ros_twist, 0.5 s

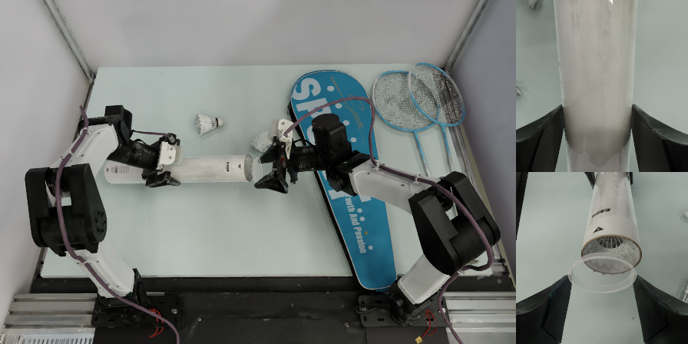R 289 17 152, 9 96 -27, 99 -11 -4, 64. L 327 226 99, 10 -77 -63, -97 7 -23, 63. Camera -183 3 947, 51 2 -86, 0 -100 -2

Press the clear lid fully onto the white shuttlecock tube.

right_twist: {linear: {x: -0.006, y: 0.010, z: -0.007}, angular: {x: 0.00, y: 0.00, z: 0.00}}
right_gripper: {position: 0.050}
left_twist: {linear: {x: 0.000, y: 0.000, z: 0.000}, angular: {x: 0.00, y: 0.00, z: 0.00}}
left_gripper: {position: 0.048}
